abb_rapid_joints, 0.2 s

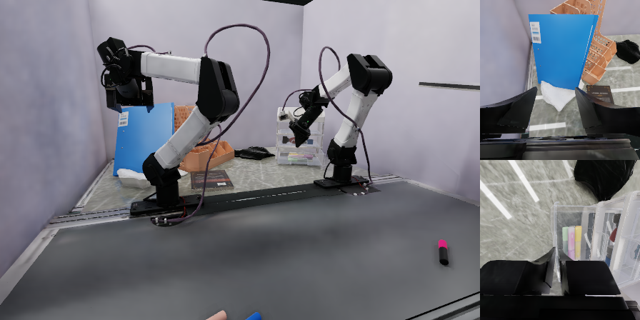R joints -3 67 43 -36 -22 -60, 277 -280 112, 50 36 -79, 82 -50 29, 11. L joints 48 42 51 -37 49 22, 229 390 281, 95 -7 -30, -7 -100 0, 86. Camera -677 316 307, 92 -31 -24, -32 -95 0
T_ROB_R: MoveAbsJ [-3.0,67.2,43.4,-35.6,-22.5,-59.6], vmax, fine, tool0;
T_ROB_R: g_MoveTo 10.7;
T_ROB_L: MoveAbsJ [47.7,42.3,51.3,-36.9,48.6,21.7], vmax, fine, tool0;
T_ROB_L: g_MoveTo 86.3;

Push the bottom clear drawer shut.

T_ROB_R: MoveAbsJ [12.0,69.3,45.0,-44.4,2.2,-48.8], vmax, fine, tool0;
T_ROB_R: g_MoveTo 0.0;
T_ROB_L: g_MoveTo 86.8;
